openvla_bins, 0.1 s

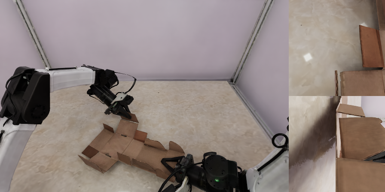R 70 223 524, -77 -11 62, -28 -82 -50, 1. L -66 86 669, 73 67 13, -48 64 -60, 1. Camera 580, 0 -76 -65

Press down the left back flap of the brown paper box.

128 128 128 128 128 128 0 128 128 128 128 128 128 0
